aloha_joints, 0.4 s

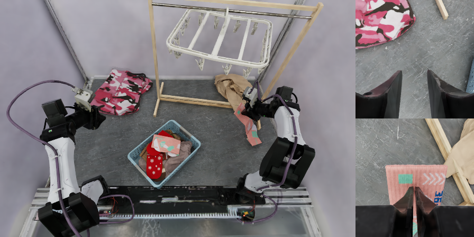R joints -23 82 66 -46 -49 -72, 341 -333 183, 58 58 -57, 80 -56 24, 3. L joints 24 53 52 -35 43 27, 278 312 237, 81 -39 -43, -43 -90 1, 32. Camera -193 1 891, 57 -2 -82, -1 -100 2
[0.423, 0.923, 0.904, -0.615, 0.752, 0.470, 0.37, -0.409, 1.426, 1.160, -0.807, -0.854, -1.253, 0.03]

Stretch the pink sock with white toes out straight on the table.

[0.423, 0.923, 0.904, -0.615, 0.752, 0.470, 0.36, -0.224, 1.546, 1.167, -0.850, -0.746, -1.385, 0.00]
